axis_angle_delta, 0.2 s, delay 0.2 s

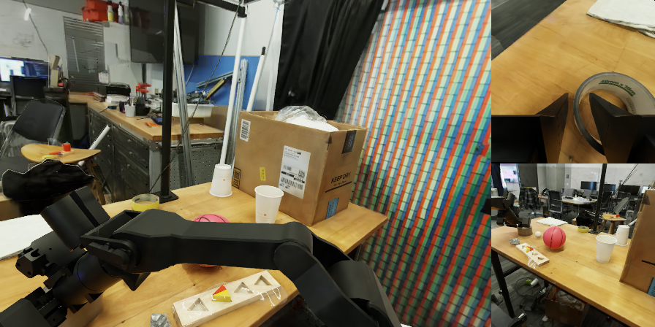R 537 347 44, 60 39 -70, 54 -84 0, 26. Camera 109 368 412, 68 -67 -29, -67 -73 11

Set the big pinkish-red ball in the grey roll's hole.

position: -0.7 -1.8 7.7; rotation: 0.19 -0.63 -0.76 11.6; gripper: 8.1
